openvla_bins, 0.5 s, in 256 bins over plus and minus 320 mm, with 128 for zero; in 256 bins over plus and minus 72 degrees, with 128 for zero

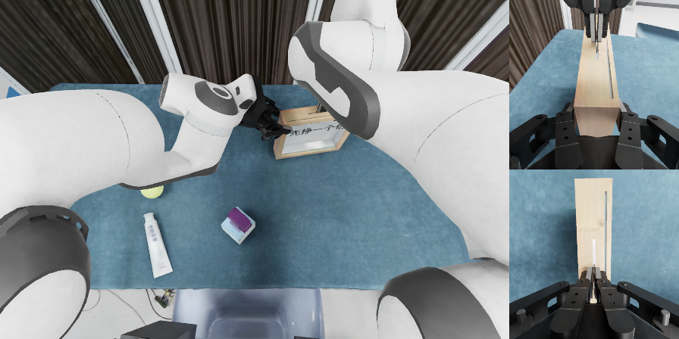R 177 -166 713, -1 40 92, 16 90 -39, 2. L 80 -129 750, 80 9 59, 18 90 -39, 41. Camera 835, 1 -39 -92

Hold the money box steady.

128 129 128 128 128 128 66 128 128 128 128 128 128 4
